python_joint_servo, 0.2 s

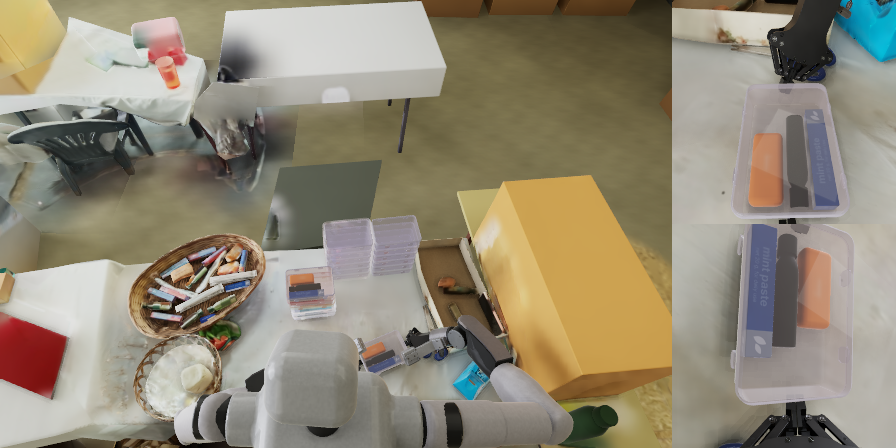R joints 12 70 -49 -93 -14 -23 37, 323 -252 26, 16 51 -84, 82 40 40, 0. L joints -4 29 64 -105 -15 36 -1, 252 -89 20, 31 -63 -71, -90 -44 -1, 0. Camera -128 -35 1419, 56 3 -83, 3 -100 -1
right.servo_j([0.204, 1.221, -0.852, -1.631, -0.249, -0.399, 0.642])
right.gripper.move(0.000)
left.servo_j([-0.066, 0.503, 1.115, -1.841, -0.262, 0.626, -0.024])
left.gripper.move(0.000)

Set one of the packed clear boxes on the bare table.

right.servo_j([0.201, 1.214, -0.856, -1.631, -0.240, -0.413, 0.638])
left.servo_j([-0.062, 0.501, 1.113, -1.848, -0.264, 0.617, -0.023])
